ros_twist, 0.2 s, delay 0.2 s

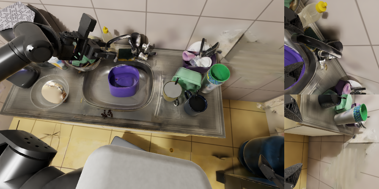R 375 -453 180, 75 30 -59, 38 -92 2, 92. L 519 363 213, 68 -24 -69, -33 -94 0, 67. Camera 159 22 823, 32 15 -93, 44 -90 0

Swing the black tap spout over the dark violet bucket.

right_twist: {linear: {x: 0.000, y: 0.000, z: 0.000}, angular: {x: 0.00, y: 0.00, z: 0.00}}
right_gripper: {position: 0.092}
left_twist: {linear: {x: -0.046, y: -0.140, z: 0.001}, angular: {x: 0.00, y: 0.00, z: 0.00}}
left_gripper: {position: 0.068}
